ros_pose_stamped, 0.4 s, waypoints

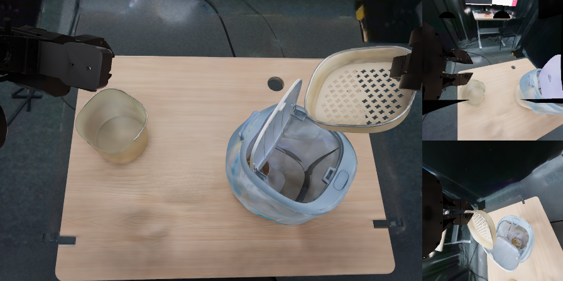R 389 -284 475, 45 -36 -81, 28 92 -26, 7. L 488 157 330, 51 -28 -82, -80 21 -57, 28. Camera 162 4 838, 34 -6 -94, -2 -100 5
right_pose: {position: {x: 0.3889, y: -0.2839, z: 0.4754}, orientation: {x: 0.104, y: 0.947, z: -0.164, w: 0.257}}
right_gripper: {position: 0.0074}
left_pose: {position: {x: 0.4876, y: 0.1569, z: 0.3296}, orientation: {x: -0.565, y: 0.768, z: -0.274, w: 0.128}}
left_gripper: {position: 0.0282}

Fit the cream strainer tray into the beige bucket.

right_pose: {position: {x: 0.4346, y: -0.2152, z: 0.4827}, orientation: {x: -0.041, y: 0.957, z: -0.023, w: 0.285}}
right_gripper: {position: 0.0000}
left_pose: {position: {x: 0.4577, y: 0.1291, z: 0.3614}, orientation: {x: -0.408, y: 0.863, z: -0.281, w: 0.096}}
left_gripper: {position: 0.0277}
